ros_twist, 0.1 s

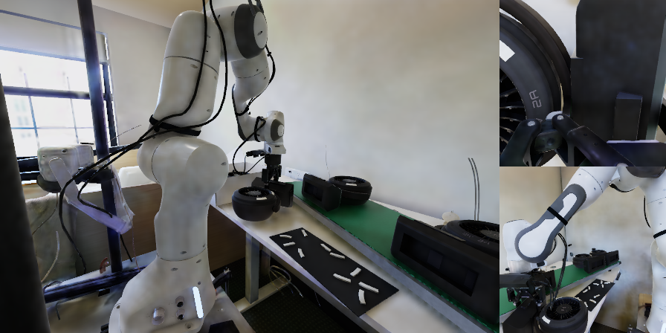R 463 304 99, -2 1 -100, 90 43 -1, 78. Camera -75 -438 381, 48 85 -20, 87 -49 1

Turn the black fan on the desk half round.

twist: {linear: {x: -0.004, y: -0.001, z: -0.024}, angular: {x: 0.00, y: 0.00, z: 0.00}}
gripper: {position: 0.065}
